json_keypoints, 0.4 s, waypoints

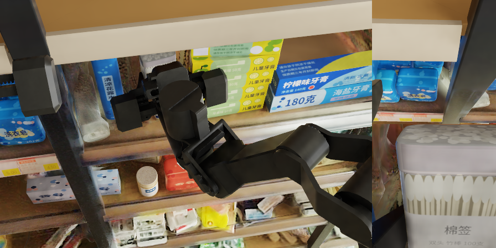R 473 13 117, 97 16 -20, 17 -99 1, 53. L 354 230 286, 78 0 -63, 1 -100 1, 85. Camera -33 45 731, 54 -8 -84, -15 -99 0
{"right": {"points": [357.2, -6.5, 140.8, 466.9, 49.4, 116.8, 479.4, -22.8, 117.7]}, "left": {"points": [260.7, 229.5, 361.9, 354.5, 177.4, 286.6, 353.2, 282.7, 285.7]}}

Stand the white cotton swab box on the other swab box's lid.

{"right": {"points": [356.8, -6.9, 139.6, 465.4, 55.5, 115.3, 480.2, -29.8, 116.5]}, "left": {"points": [260.6, 229.5, 361.6, 354.4, 177.4, 286.4, 353.1, 282.7, 285.5]}}
